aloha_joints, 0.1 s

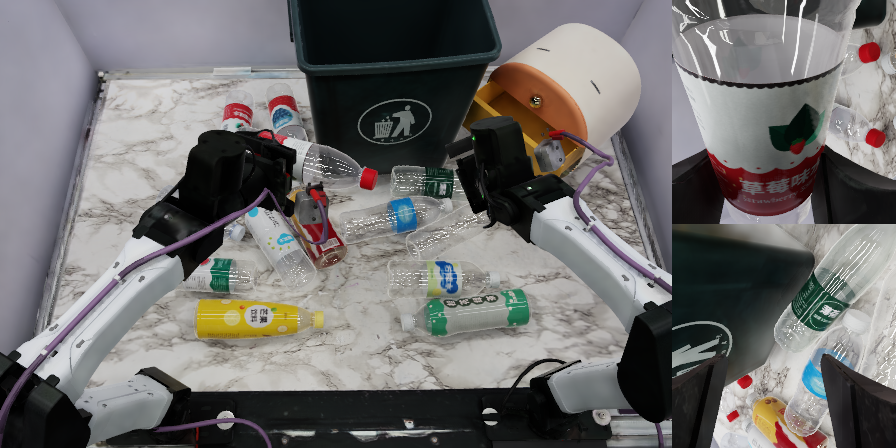R joints 22 79 58 -21 23 79, 381 -186 183, 78 -10 -62, -60 -43 -68, 71. L joints -30 67 56 -14 4 81, 350 134 269, 75 -51 -43, -45 9 -89, 52. Camera -168 36 974, 48 0 -87, -1 -100 0
[-0.530, 1.171, 0.984, -0.246, 0.070, 1.420, 0.58, 0.383, 1.378, 1.018, -0.360, 0.405, 1.371, 0.78]

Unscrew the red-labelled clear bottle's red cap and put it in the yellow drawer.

[-0.558, 1.189, 0.985, -0.132, 0.038, 1.513, 0.42, 0.252, 1.226, 0.843, -0.158, -0.128, 1.460, 0.77]
